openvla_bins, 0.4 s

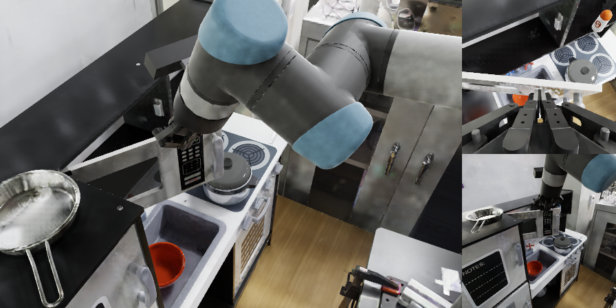R -72 -22 624, -30 34 89, 80 -42 43, 1. Camera 772, 0 -72 -70

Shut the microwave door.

120 120 137 128 123 123 1
